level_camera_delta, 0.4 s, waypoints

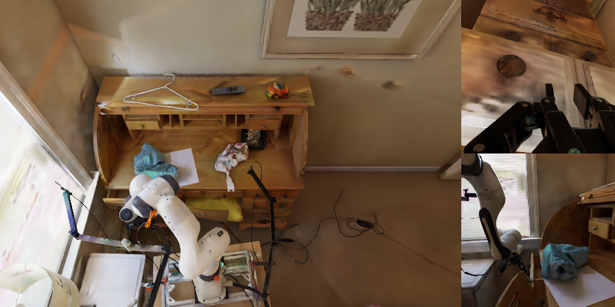R -580 1750 771, -12 86 50, -95 4 -30, 24. Camera 1838, 0 83 56, 100 -1 0

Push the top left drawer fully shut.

R484510557512502513501
